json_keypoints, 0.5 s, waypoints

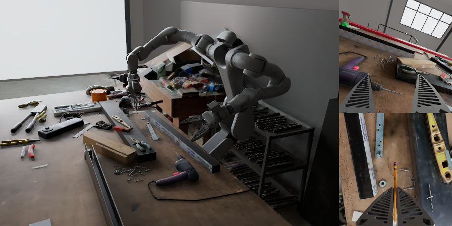R 455 -387 84, -1 7 -100, 100 -8 -2, 6. L 353 252 152, 93 -3 -37, 10 -94 32, 119. Camera 977 1679 822, -33 -88 -34, -94 35 0
{"right": {"points": [456.7, -395.2, 204.1, 442.0, -385.4, 84.7, 468.2, -387.6, 84.2]}, "left": {"points": [241.6, 255.6, 196.8, 359.9, 186.9, 174.3, 345.9, 318.0, 130.0]}}

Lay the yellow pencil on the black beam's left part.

{"right": {"points": [504.2, -204.8, 220.4, 491.8, -196.5, 100.8, 513.9, -196.8, 100.5]}, "left": {"points": [241.6, 255.6, 196.8, 359.9, 187.3, 174.1, 345.9, 317.6, 130.2]}}
